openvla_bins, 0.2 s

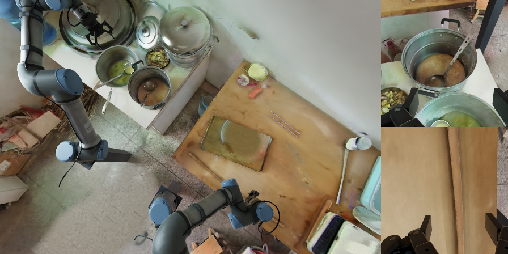R 335 436 1159, 0 18 98, -62 77 -14, 68. L -476 -478 1115, 51 65 56, -73 67 -12, 88. Camera 1295, 0 -17 -99

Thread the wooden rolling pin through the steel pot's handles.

128 129 136 128 128 128 182 128 128 128 128 128 128 255
